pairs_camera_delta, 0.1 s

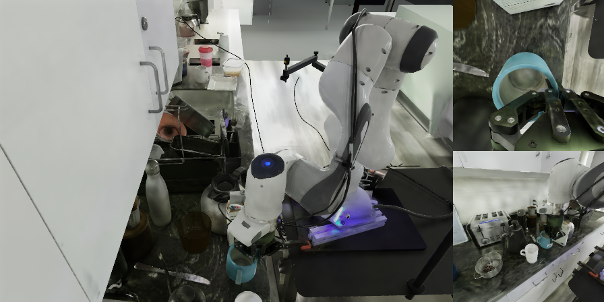R 82 296 830, -1 78 63, 100 1 0, 8. Camera 993, 0 -79 -62

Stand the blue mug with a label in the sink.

position x=+4 y=-75 z=-58 rotation rx=-0.5 ry=-0.2 rz=-0.6 grip=-8
